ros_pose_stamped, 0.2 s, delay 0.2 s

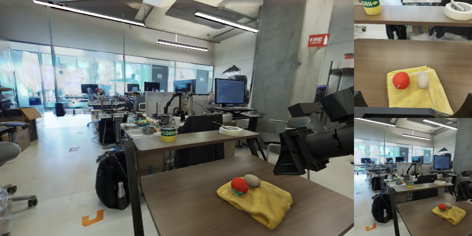R 597 46 137, 84 7 -53, 8 -100 -1, 51. Camera 361 471 342, 90 -40 -18, -40 -92 3
pose: {position: {x: 0.5974, y: 0.0457, z: 0.1369}, orientation: {x: -0.875, y: -0.031, z: -0.483, w: 0.022}}
gripper: {position: 0.0512}

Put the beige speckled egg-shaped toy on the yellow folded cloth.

pose: {position: {x: 0.5972, y: 0.0457, z: 0.1336}, orientation: {x: -0.876, y: -0.031, z: -0.481, w: 0.022}}
gripper: {position: 0.0513}
